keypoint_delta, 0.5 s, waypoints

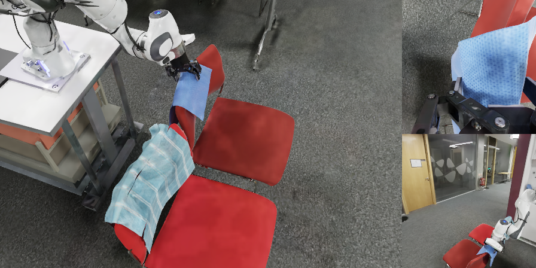R -51 979 1019, 29 96 2, 95 -28 -16, 88. Camera 1705, 0 80 60, 100 0 0

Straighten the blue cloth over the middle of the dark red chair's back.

R516492495499499502499500499
